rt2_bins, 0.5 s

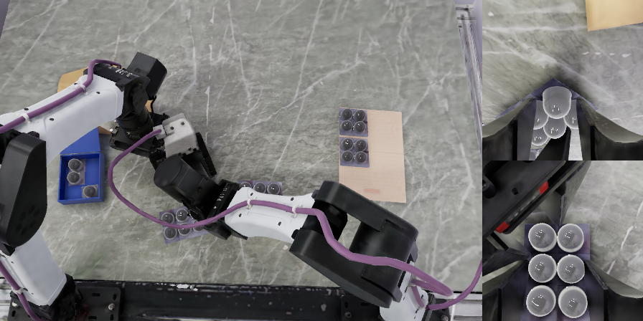R 290 114 30, 75 41 -52, 48 -88 1, 50. L 312 150 27, -1 0 -100, 97 -26 -1, 37. Camera 15 -10 833, 33 0 -94, 3 -100 1

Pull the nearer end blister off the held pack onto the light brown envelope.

0 128 127 127 127 129 128 123 128 129 129 129 128 127 166
